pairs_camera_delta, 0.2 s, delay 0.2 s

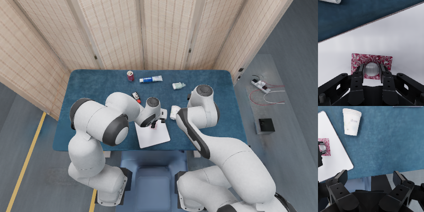R 184 79 988, -2 44 90, 99 16 -6, 85. L -39 124 1216, -2 45 89, -7 89 -45, 28. Camera 1174, 2 -44 -90

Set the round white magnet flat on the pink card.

R: grip=+1 | L: position x=-1 y=+1 z=+2 grip=+22
